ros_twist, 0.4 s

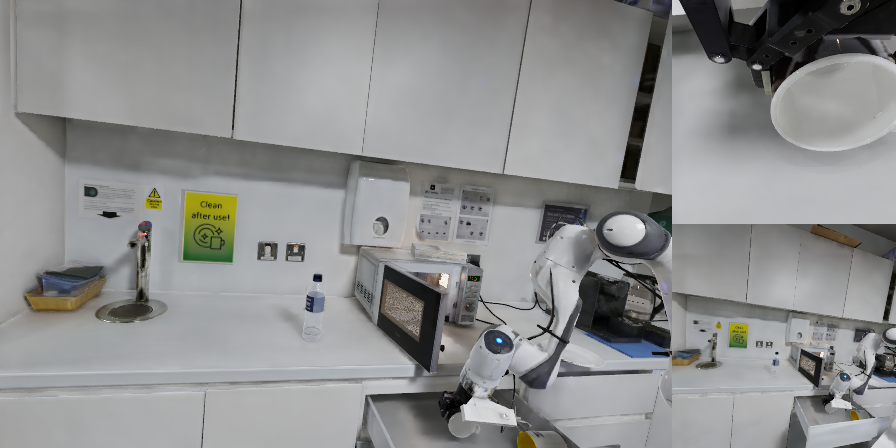R 459 136 -133, 36 -19 -92, -49 -87 -1, 81. Camera -115 962 509, 86 -50 -11, -49 -87 11

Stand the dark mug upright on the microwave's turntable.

twist: {linear: {x: 0.000, y: 0.000, z: 0.001}, angular: {x: 0.00, y: 0.00, z: 0.00}}
gripper: {position: 0.041}
